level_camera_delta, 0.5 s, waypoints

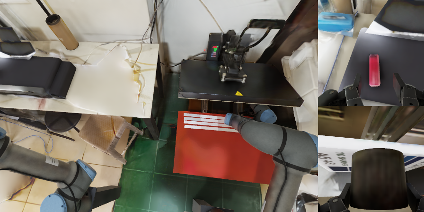R 496 1071 553, -10 48 87, -99 2 -12, 74. L -1015 717 507, -5 71 71, 100 0 7, 48. Camera 1183, -7 92 38, 100 7 0

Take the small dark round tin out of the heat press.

R500500500500500500460 L500492497500500500501
